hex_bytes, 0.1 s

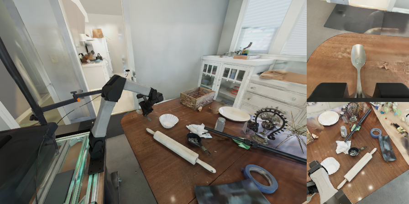R -80 494 709, -43 73 53, 80 4 60, 10. Camera 555, -1 47 88, 100 3 0

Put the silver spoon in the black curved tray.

7FF85570976C7FC869FFF
